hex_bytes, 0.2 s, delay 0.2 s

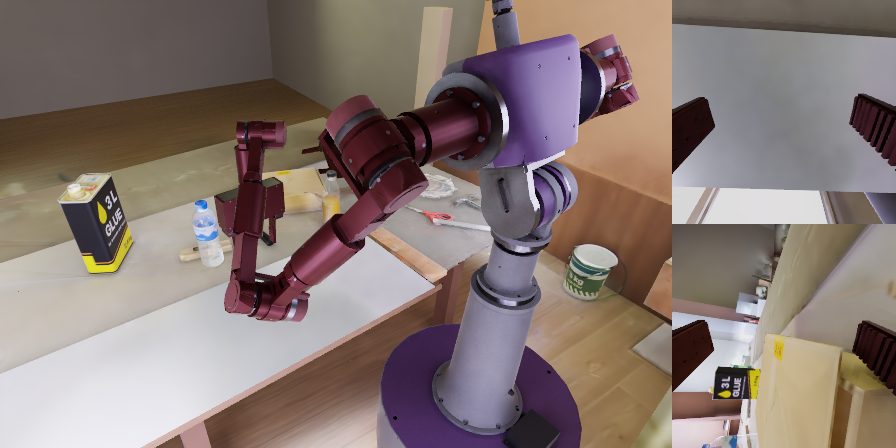R -105 708 1521, -96 22 17, 25 95 20, 92. L -207 645 897, -1 100 -2, 78 2 63, 92. Camera 804, 0 55 84, 100 0 0

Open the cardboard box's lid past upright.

8736C979B7FB7F880A000800800800800800800000
